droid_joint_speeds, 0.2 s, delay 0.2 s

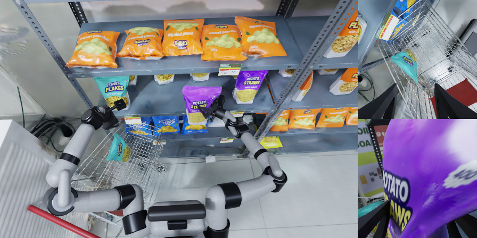R joints -52 65 -54 -96 83 -14 -41, 560 -161 188, 55 83 6, 83 -54 -12, 63. L joints -6 128 38 -120 72 48 -67, 445 280 238, 24 -21 -95, -85 -53 -10, 44. Camera -93 -9 1124, 52 -2 -86, -6 -100 -1

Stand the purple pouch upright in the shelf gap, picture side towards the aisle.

[-0.09, -0.86, 0.50, 1.28, -0.42, 0.41, -0.55, 0.74, 0.51, -0.09, 0.02, -0.01, 0.20, 0.16, 0.82, 0.51]
